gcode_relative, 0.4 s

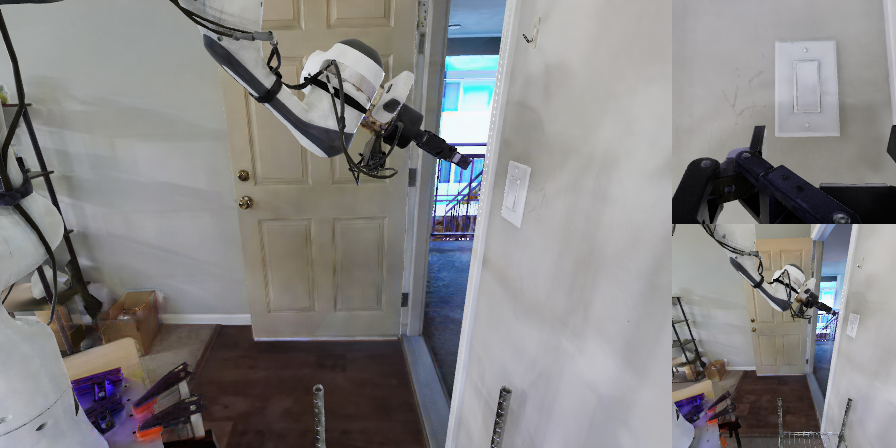R 735 -94 398, 69 -53 -49, 62 79 1, 87. Camera 135 -488 518, 55 76 -35, 80 -59 -2

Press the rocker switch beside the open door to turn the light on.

M2
